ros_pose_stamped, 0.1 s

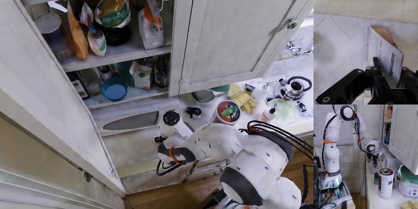R 495 11 107, 5 -2 -100, 37 93 0, 18. Camera 223 304 1314, 35 -29 -89, -64 -77 0
pose: {position: {x: 0.4953, y: 0.0113, z: 0.1068}, orientation: {x: 0.187, y: 0.982, z: -0.005, w: 0.028}}
gripper: {position: 0.0181}

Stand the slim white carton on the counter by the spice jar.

pose: {position: {x: 0.4895, y: 0.0013, z: 0.1282}, orientation: {x: 0.191, y: 0.981, z: -0.005, w: 0.028}}
gripper: {position: 0.0004}
